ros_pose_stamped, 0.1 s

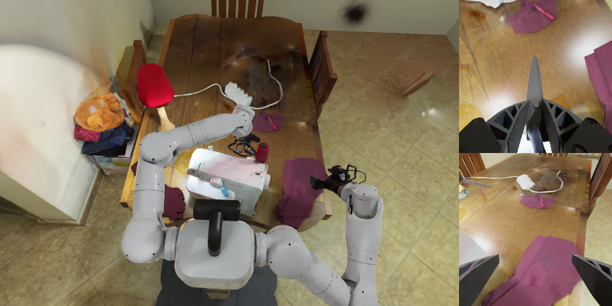R 357 -413 267, 73 31 -61, 38 -92 -2, 89. L 518 -93 258, 32 -14 -94, -40 -92 0, 24. Camera -182 -26 1272, 53 0 -85, 5 -100 3
right_pose: {position: {x: 0.3573, y: -0.4128, z: 0.2666}, orientation: {x: -0.882, y: -0.171, z: -0.430, w: 0.093}}
right_gripper: {position: 0.0894}
left_pose: {position: {x: 0.5182, y: -0.0927, z: 0.2580}, orientation: {x: 0.964, y: -0.200, z: 0.172, w: 0.038}}
left_gripper: {position: 0.0243}

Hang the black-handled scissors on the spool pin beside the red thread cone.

left_pose: {position: {x: 0.5188, y: -0.0927, z: 0.2551}, orientation: {x: 0.964, y: -0.199, z: 0.173, w: 0.039}}
left_gripper: {position: 0.0000}
